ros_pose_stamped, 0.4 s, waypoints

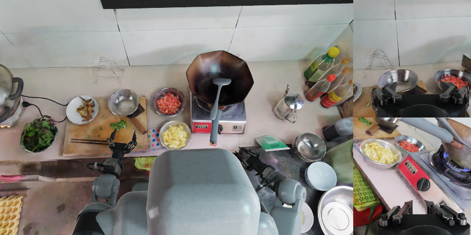R 308 -315 144, 70 41 -58, 68 -62 38, 24. L 413 211 182, 94 -15 -29, -16 -99 1, 89. Camera 8 1 1255, 40 -3 -92, -4 -100 1
right_pose: {position: {x: 0.3076, y: -0.3145, z: 0.1438}, orientation: {x: -0.776, y: -0.434, z: -0.458, w: 0.011}}
right_gripper: {position: 0.0243}
left_pose: {position: {x: 0.4134, y: 0.2107, z: 0.1818}, orientation: {x: 0.801, y: -0.059, z: 0.594, w: 0.051}}
left_gripper: {position: 0.0894}

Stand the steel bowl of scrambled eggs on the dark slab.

right_pose: {position: {x: 0.3146, y: -0.2062, z: 0.1122}, orientation: {x: -0.663, y: -0.605, z: -0.438, w: -0.046}}
right_gripper: {position: 0.0240}
